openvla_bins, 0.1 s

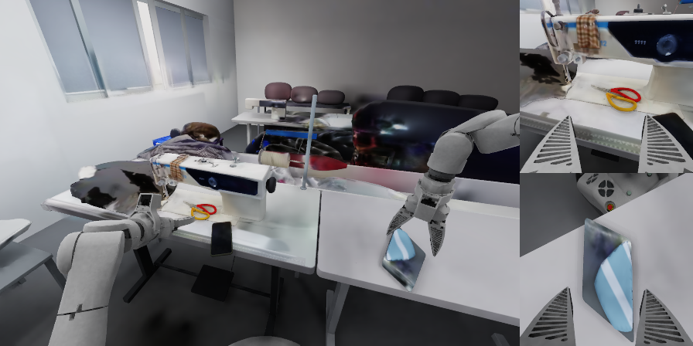R 491 224 683, 1 89 47, -73 -31 61, 119. L -305 165 757, 3 8 100, 100 2 -3, 119. Base. Camera 581, 0 -89 -46

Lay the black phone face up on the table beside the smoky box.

128 128 128 128 128 128 255 128 128 128 128 128 128 254 128 128 128
